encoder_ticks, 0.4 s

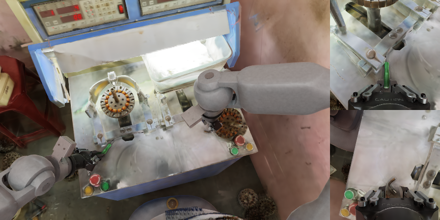R joints -124 -53 85 115 25 -41 -64, 368 -153 54, 1 -13 -99, 90 43 -5, 31. L joints 66 15 -6 -131 -83 27 0, 325 240 15, 32 -36 -88, -65 -76 7, 13. Camera 120 35 845, 39 -5 -92, -12 -99 0
635,1448,3010,3353,2331,1577,1316,31,2803,2214,1980,556,1101,2357,2045,13

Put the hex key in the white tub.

666,1364,2908,3346,2408,1575,1425,30,2877,2230,1903,575,1106,2348,2079,0
